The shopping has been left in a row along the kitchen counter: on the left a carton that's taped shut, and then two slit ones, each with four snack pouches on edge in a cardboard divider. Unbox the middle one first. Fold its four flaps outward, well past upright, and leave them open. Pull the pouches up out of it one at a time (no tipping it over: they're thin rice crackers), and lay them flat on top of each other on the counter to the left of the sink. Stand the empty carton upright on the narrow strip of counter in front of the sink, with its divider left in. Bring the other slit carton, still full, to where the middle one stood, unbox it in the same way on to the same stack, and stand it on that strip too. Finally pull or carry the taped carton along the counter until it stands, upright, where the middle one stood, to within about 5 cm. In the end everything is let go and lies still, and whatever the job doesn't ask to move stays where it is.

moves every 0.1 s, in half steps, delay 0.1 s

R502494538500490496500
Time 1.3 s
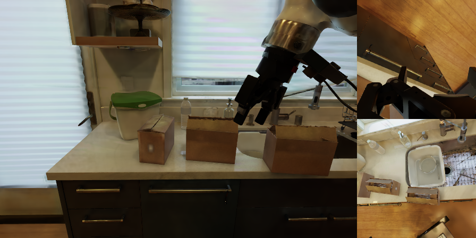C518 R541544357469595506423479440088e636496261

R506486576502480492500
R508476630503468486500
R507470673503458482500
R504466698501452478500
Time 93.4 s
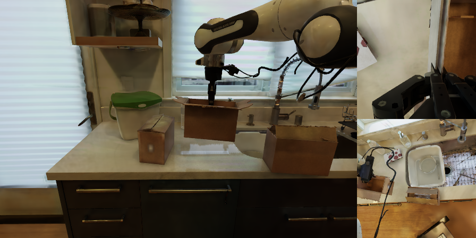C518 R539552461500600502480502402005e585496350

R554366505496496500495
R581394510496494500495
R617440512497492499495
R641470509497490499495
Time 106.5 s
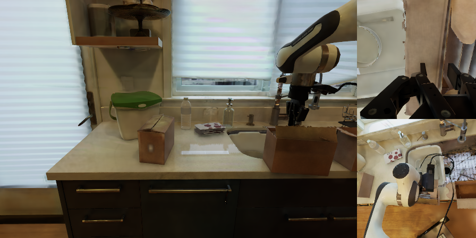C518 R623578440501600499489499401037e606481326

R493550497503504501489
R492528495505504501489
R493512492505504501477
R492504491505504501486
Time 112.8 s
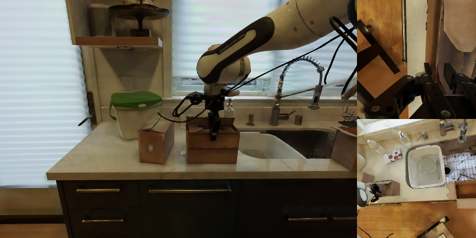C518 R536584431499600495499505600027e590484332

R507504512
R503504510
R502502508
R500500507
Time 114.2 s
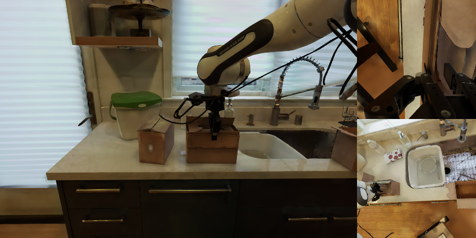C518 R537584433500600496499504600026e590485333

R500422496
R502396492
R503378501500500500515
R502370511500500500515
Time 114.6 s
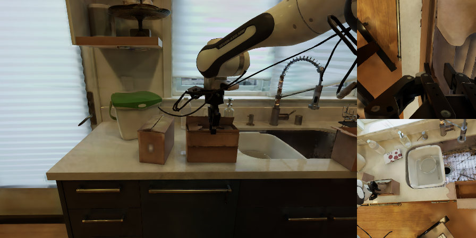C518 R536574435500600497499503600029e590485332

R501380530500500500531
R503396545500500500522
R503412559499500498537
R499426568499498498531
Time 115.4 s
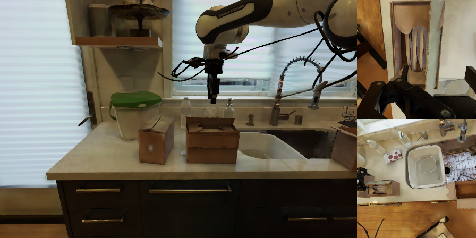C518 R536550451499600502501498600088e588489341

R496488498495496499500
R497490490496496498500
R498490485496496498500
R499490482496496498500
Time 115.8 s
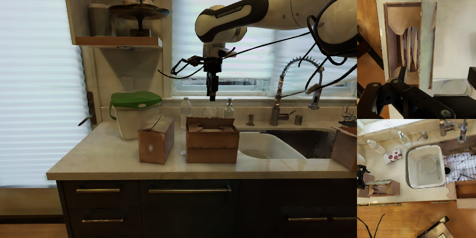C518 R536550453499600501501499600088e587491344

R498492485
R500494488
R500498493
R502498496
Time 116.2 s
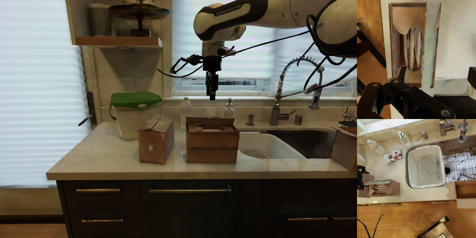C518 R536549452500600500499500600088e587491344

R502500496
hold
hold
R500498496
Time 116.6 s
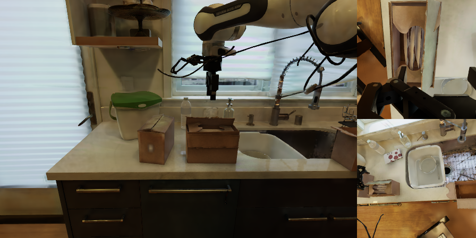C518 R536548452501600500499500600088e586491344

R500498496
R500498496
R500500496
R500500496
R500502496
R500502496
R498502497
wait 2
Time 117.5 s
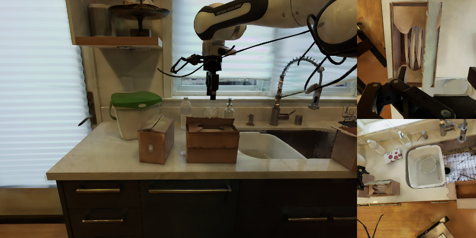C518 R536548451500600500499500600088e587491343

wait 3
R502518511512500500500
R504536519523502500500
R506562526539504500500
R513580530549504496500
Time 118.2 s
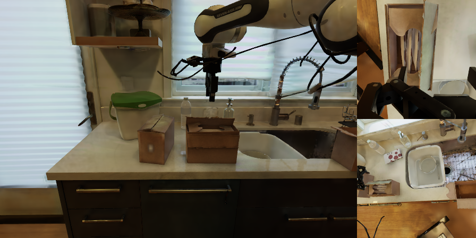C518 R535552455498600508500492600088e588489340

R518586522541506494500
R516586511531504493500
R510572508520504495500
R505558513514502496500
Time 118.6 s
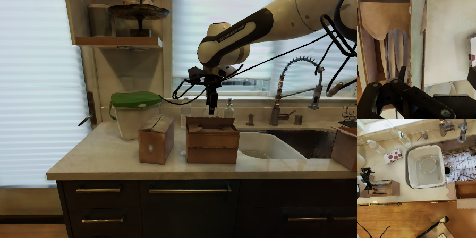C518 R537566458499597523501477597088e589486335

R502524522516502495500
R499496533520502495500
R494478545523502496500
R493470551524500497500
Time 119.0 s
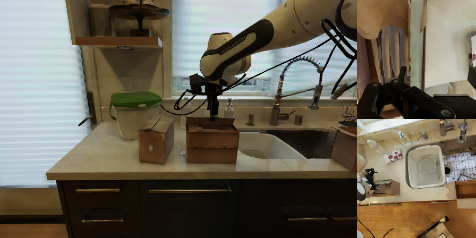C518 R538569461499596529502471596088e589486335

R492484561519500496500
R493498570514500496500
R491526575510502497500
R486552583508502498500
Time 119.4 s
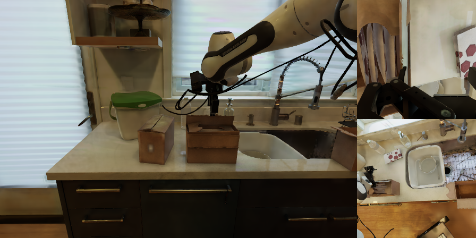C518 R539567466499594534502466594088e589487337

R483562577507500496500
R482560571507500496500
R480514552500500496500
R478468534495500496500
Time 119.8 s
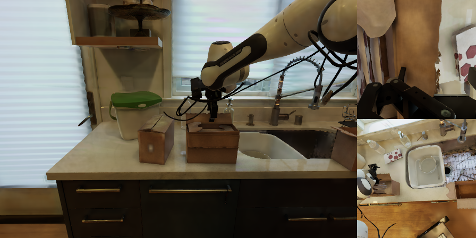C518 R540576472499594534502466594088e588490342

R477420509487484494500
R477390486480466493500
R472398465479440492500
R472412454480422491500
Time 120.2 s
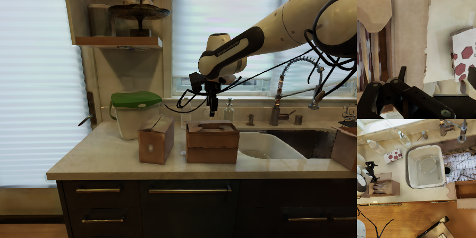C518 R539564471499596527490473596088e588490343

R476438449485408490500
R480456447487402489500
R482466446488398491500
R483470445488398491500
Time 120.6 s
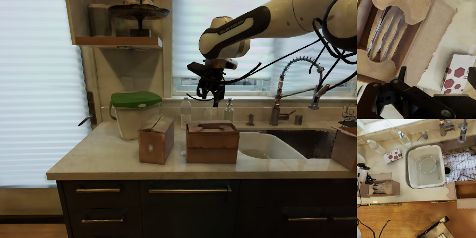C518 R536556462493598518446481582088e589488340

R483470445488398491500
R484468446489398490500
R484466446489398490500
R484464446490398492500
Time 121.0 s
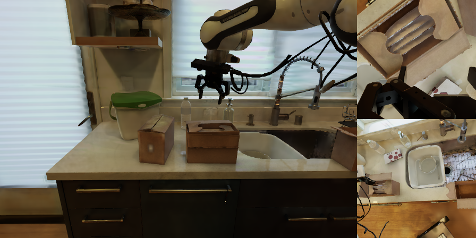C518 R535552453491599508412489546088e590487338

R487466454491410493500
R489470462492422495500
R492478479495450496500
R496486493496472498500
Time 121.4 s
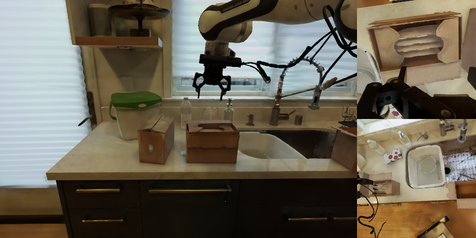C518 R533548446493600501401493507088e590487337

R497490502499486498500
R497492507500492500500
R498492508
R498492508
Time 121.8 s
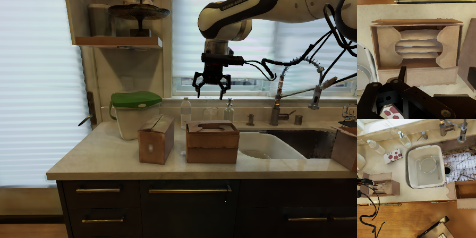C518 R533548445493600500400493502088e590486337

R498494508
R498498508
R498502508
R498504508
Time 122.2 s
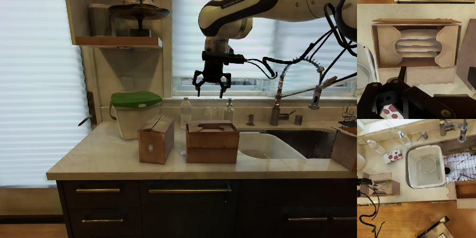C518 R533547445493600500400493501088e590487337

R500506507
R500504504
hold
hold
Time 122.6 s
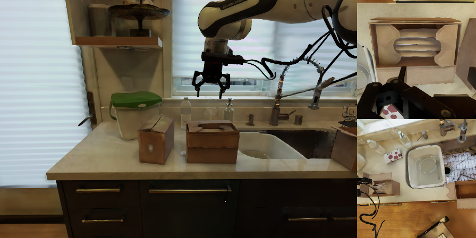C518 R533548446492600500400492501088e590487338

hold
hold
hold
hold
hold
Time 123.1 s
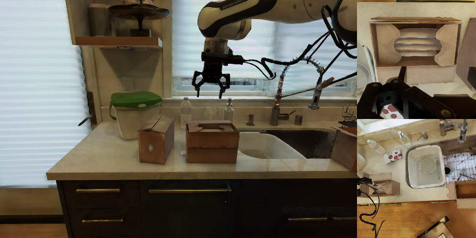C518 R533547446493600500400493501088e590487338

hold
R519514496500502484500
R538528494499502470500
R556546492499502452500
R563562493499502440500
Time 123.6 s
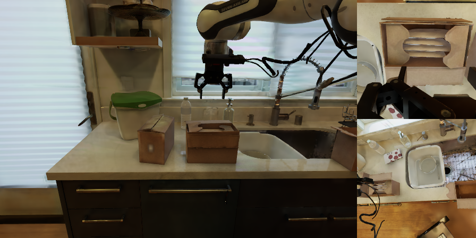C518 R539550445506600500400506500088e589488339

R569570494499502433500
R572574496501504432500
R572574496502504436500
R572574496502504441500
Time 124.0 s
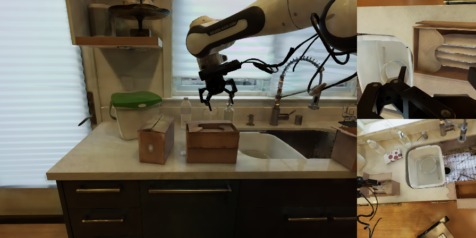C518 R550559444540592500408540499088e585491342

R561576496500504458500
R551580495501502471500
R539572495501502486500
R530564496503502493500
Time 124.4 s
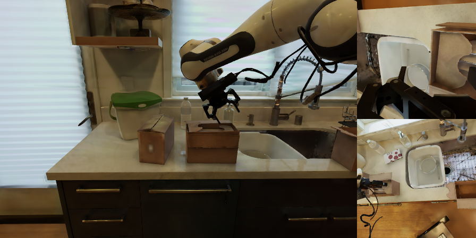C518 R559570443557582498418557499088e582493345

R518544499
R509526499
R512514500
R516510500
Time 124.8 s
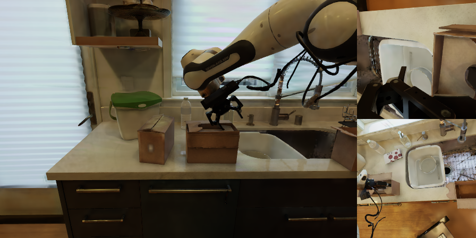C518 R561575443558581497419558500088e582494346

R521508499
R524506497
R525490495
R525474495
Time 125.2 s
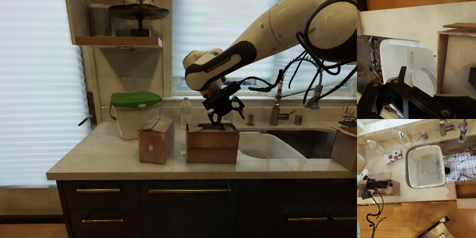C518 R564575444559581497419559501088e583493345

R532458495
R541450494
R551456493
R557464489
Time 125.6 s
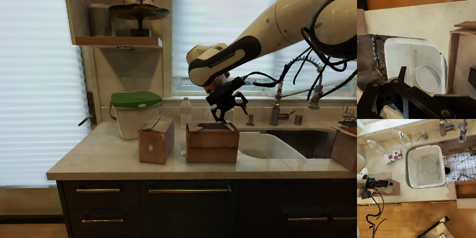C518 R568568445558581499419558502088e585491343

R566492486
R573514486
R567530488
R558538488
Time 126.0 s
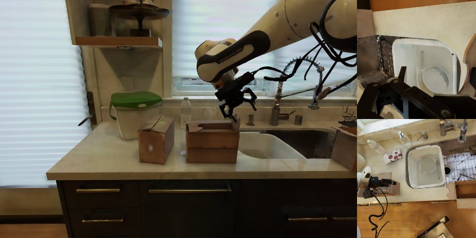C518 R577567444558581497419559503088e588489340

R524512490502494511500
R492484491502494520500
R445454491502494538500
R407436488502496557500
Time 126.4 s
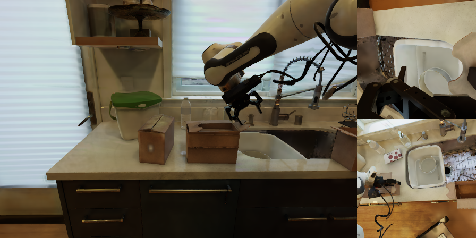C518 R579568444555584498416555502088e590487338

R378450491504496572500
R365470497503498580500
R360496500504498581500
R358512501502498581500
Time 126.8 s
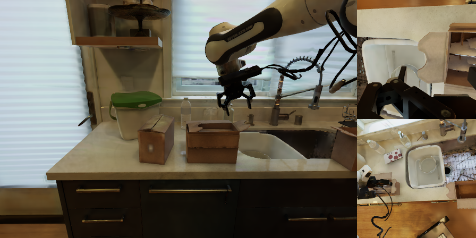C518 R561561443522597499403522501088e591485334

R360520500502500581500
R361520497502500581500
R363516498503502580500
R367512496505502579500
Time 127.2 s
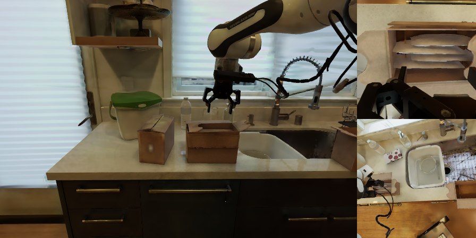C518 R541564444488599498401488500088e592485334

R376514495505504574500
R385516494504504570500
R410534498505506551500
R434554502504506535500
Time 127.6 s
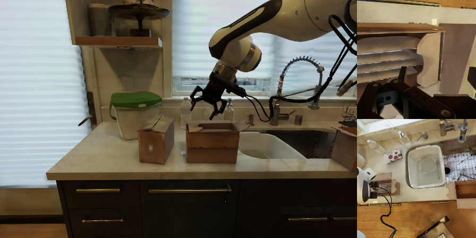C518 R520566443450587498413450499088e592485334

R456564505502506520500
R469564507503506512500
R480544510502506508500
R487526510503508505500
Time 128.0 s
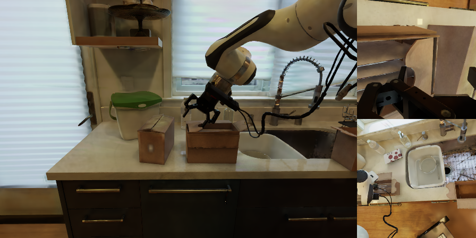C518 R514575443445583497417445499088e592486337

R485510509503508505500
R481502507503508505500
R476500507503508505500
R475500508501508506500
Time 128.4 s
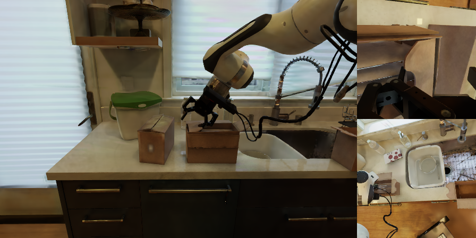C518 R512576443445583498417445498088e591487338

R476486510500508504500
R474472511500510504500
R466456513500510504500
R458448511500510504500
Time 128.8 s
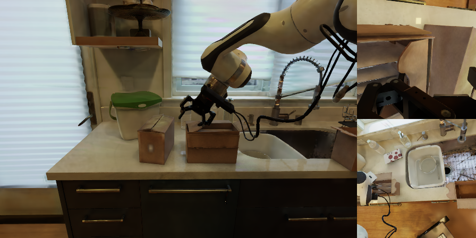C518 R509573443444583499417444497088e590487337

R453454507498508504500
R451462504497508502500
R445488505496506500500
R437512507497506499500
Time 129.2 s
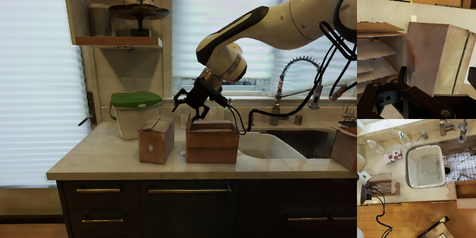C518 R501566443442582500418442498088e589487338

R439530511497506499500
R445540514497508499500
R475512520499508491500
R502482522500508481500
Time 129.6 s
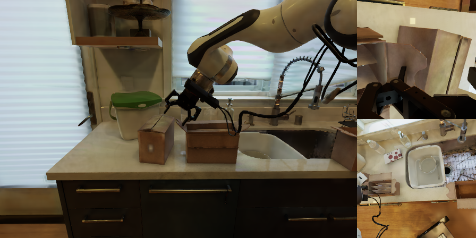C518 R493570441444583498417444498088e586489340

R529448522507490473492
R547426516510472466492
R556430516514450466484
R559440516518434468490
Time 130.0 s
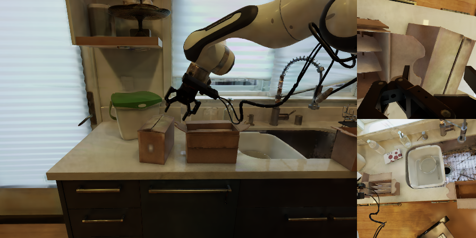C518 R499562442458591496411458484078e585490341

R551458519520420472482
R543474521521412476490
R538482524520408479482
R532486523520404479490
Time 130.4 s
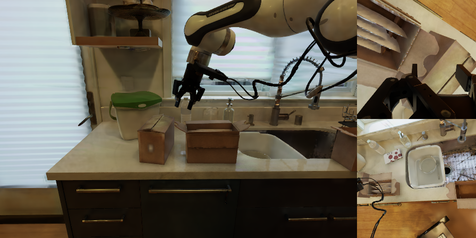C518 R508555443474596492422474443059e585492344

R529484522521404480481
R528480520521404480490
R529478518521404480480
R531476517521404480489
